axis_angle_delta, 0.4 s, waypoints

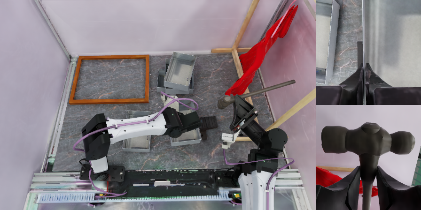R 231 -231 326, 73 68 11, -25 12 96, 26. L 199 11 145, 63 11 -77, 17 -99 -1, 3. Camera -165 30 998, 48 4 -88, 5 -100 -2

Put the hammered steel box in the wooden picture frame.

right position: -0.2 0.1 0.8; rotation: -0.20 -0.98 -0.01 2.1; gripper: 0.0
left position: 1.3 -3.2 4.7; rotation: -0.05 0.03 -1.00 23.8; gripper: 0.0
